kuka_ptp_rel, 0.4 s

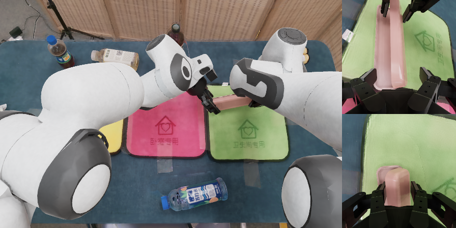R joints -1 35 -2 -107 1 139 29, 624 -287 37, -5 -1 -100, -97 -22 6, 40. L joints -9 50 -19 -91 -39 135 31, 589 -149 40, -20 -63 -75, -88 -22 42, 75. Camera 235 -11 836, 36 2 -93, 7 -100 1

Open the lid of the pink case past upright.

R: PTP_REL {A1 -0.97, A2 -1.83, A3 0.80, A4 -4.07, A5 1.06, A6 5.66, A7 -1.22}
L: PTP_REL {A1 -0.12, A2 -0.03, A3 0.10, A4 0.01, A5 -0.10, A6 -0.02, A7 0.02}
L: GRIP(74.6)
